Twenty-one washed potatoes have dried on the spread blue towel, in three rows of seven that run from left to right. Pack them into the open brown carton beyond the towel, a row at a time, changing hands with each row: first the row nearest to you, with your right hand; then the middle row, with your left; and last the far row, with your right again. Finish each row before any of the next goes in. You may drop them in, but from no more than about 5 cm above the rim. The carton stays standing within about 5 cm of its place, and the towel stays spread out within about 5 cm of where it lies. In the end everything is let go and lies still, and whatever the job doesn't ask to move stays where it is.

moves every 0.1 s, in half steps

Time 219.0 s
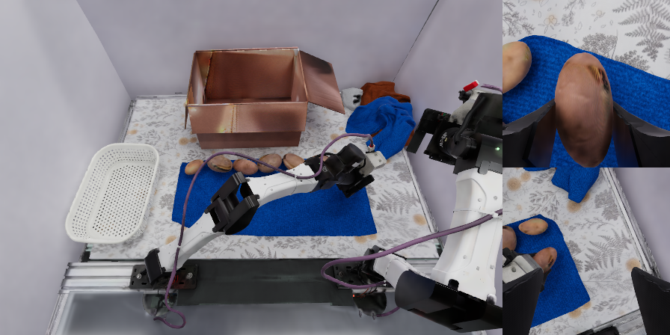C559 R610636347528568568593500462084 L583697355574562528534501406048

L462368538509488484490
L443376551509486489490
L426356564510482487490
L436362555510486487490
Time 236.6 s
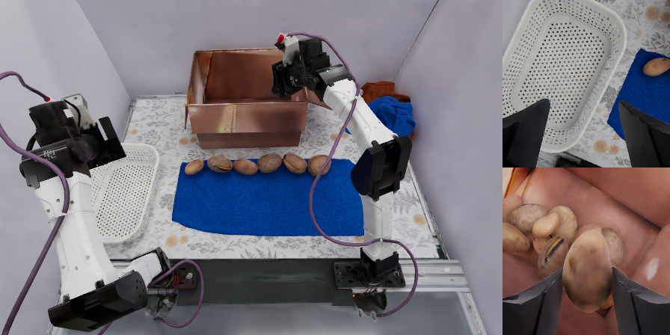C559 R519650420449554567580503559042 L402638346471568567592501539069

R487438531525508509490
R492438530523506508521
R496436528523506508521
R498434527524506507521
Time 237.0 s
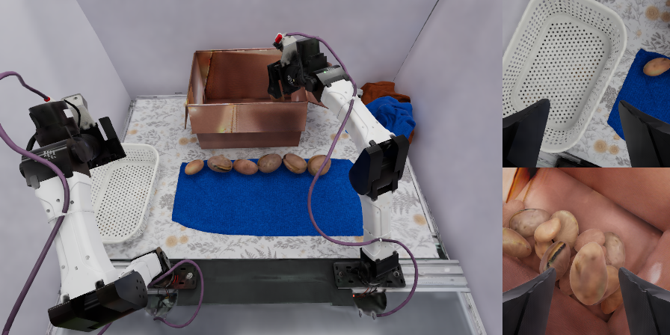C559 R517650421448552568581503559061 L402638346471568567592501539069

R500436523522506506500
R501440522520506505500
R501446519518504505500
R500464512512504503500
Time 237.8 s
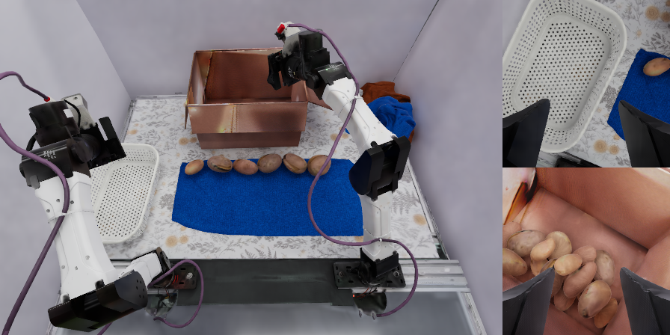C559 R517642425449544574582499557062 L402638346471568567592501539069

R500504496
R500504496
R500504496
R500502496
R500504496
R500502496
R500502496
R502504497
R502502497
R502504497
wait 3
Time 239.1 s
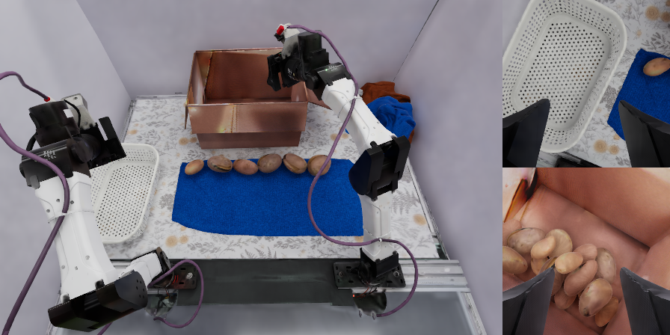C559 R517643425449545574582499557062 L402638346471568567592501539069

R501494498
R501494498
R521484480496510502530
R542474459494522503530
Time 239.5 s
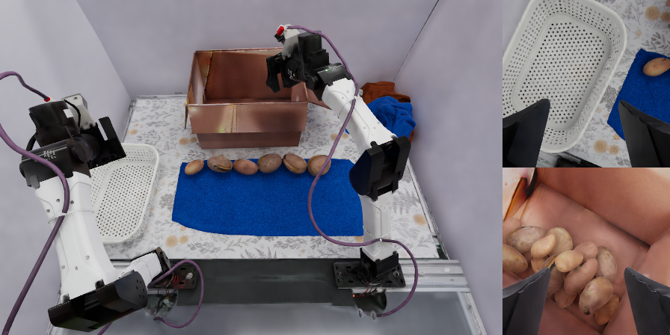C559 R518644423451547573583500556081 L402638346471568567592501539069

R546468455494524503522
R557456449495532504500
R561458450494536506500
R557484452488536505500
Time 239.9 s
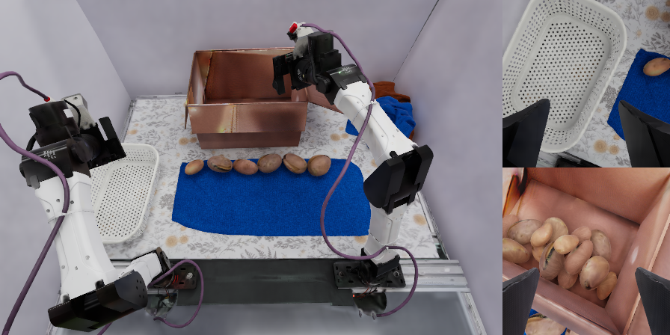C559 R526637414460548578590503544092 L402638346471568567592501539069

R561506450484538504500
R562520448481542505500
R554530455482536503500
R552534454484538504500
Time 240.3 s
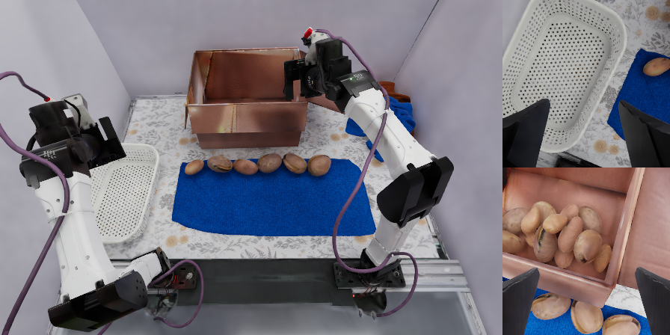C559 R534639405472554580596507528092 L402638346471568567592501539069

R549540454484540507500
R543540460485536505500
R542546462484538507500
R541552464486540508500
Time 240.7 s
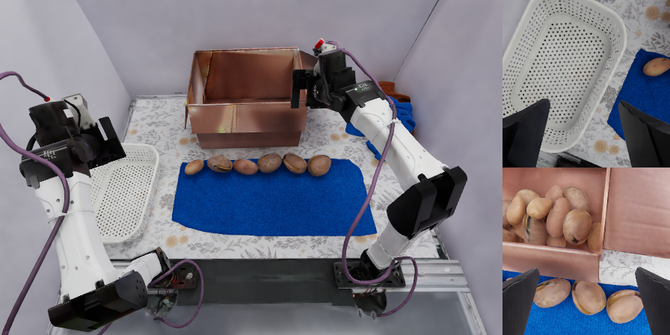C559 R541644398484559579599511512092 L402638346471568567592501539069

R536558465484536507500
R537562464484536507500
R535562467486538508500
R535562467486536508500
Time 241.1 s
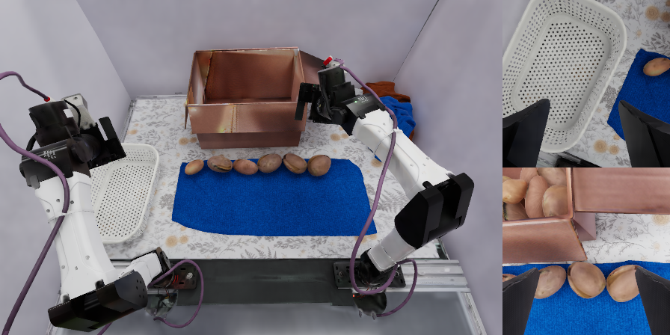C559 R546654390494566575599514495092 L402638346471568567592501539069

R533566466488538509500
R533568466488540509500
R532568468489538507500
R531568470491538508500
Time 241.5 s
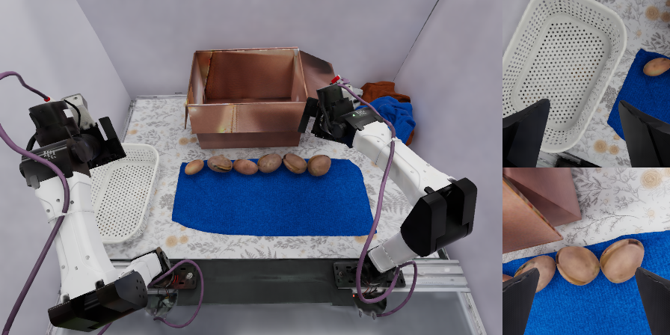C559 R550665383503572569596517478092 L402638346471568567592501539069

R533570471491540508500
R529568473492538509500
R529566477493540508500
R526560483495538509500
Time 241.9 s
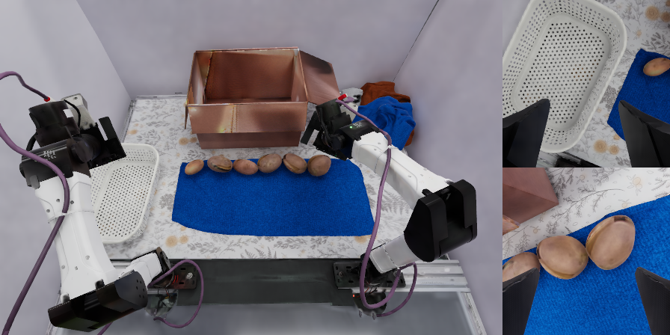C559 R554674377510577563592518464092 L402638346471568567592501539069

R525554484496534507500
R519542490498528503500
R519534495501526503500
R516528500501522503500
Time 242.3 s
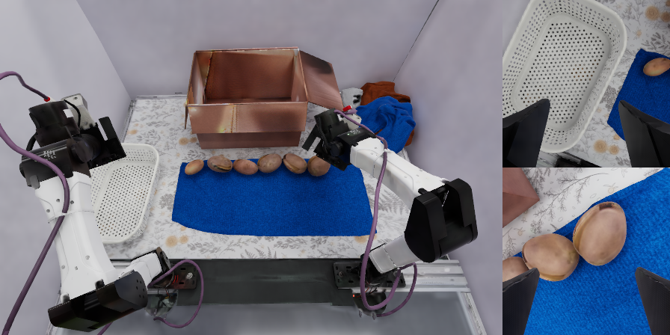C559 R556682373515580559585520451092 L402638346471568567592501539069

R516530500499520502500
R516526500500518500500
R516524500498516499500
R516526500499516497500
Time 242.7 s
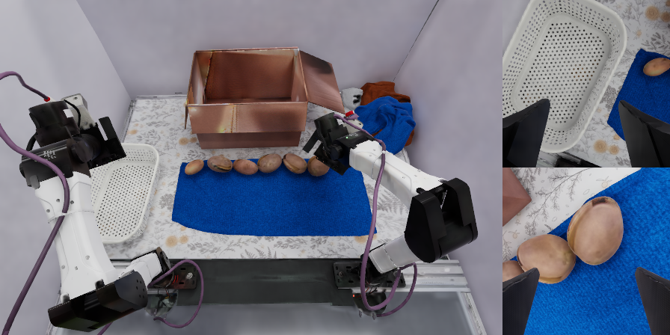C559 R557685372517580557582521446092 L402638346471568567592501539069

R516526500499514497500
R519528499498514496500
R516524500498512496500
R516516504498510496500
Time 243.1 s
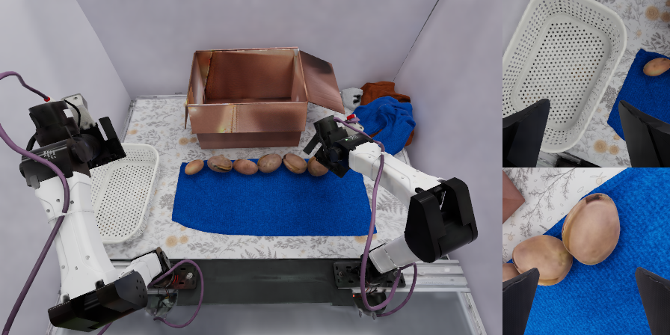C559 R557687371518581556579522443092 L402638346471568567592501539069

R513514505499508495500
R513514505499508495500
R511514504499506495500
R513514505499506495500
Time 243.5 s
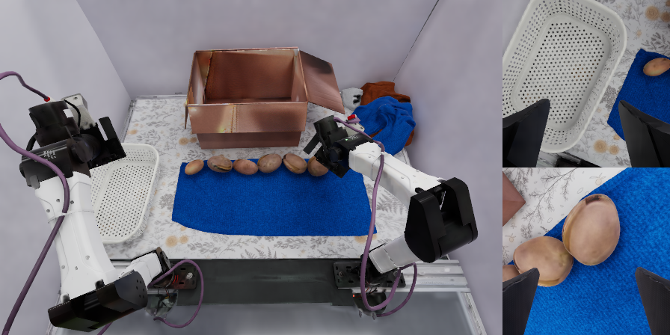C559 R558687371518581556579522442092 L402638346471568567592501539069

R511514504499504495500
R508514502498504496500
R506514501
R504510500
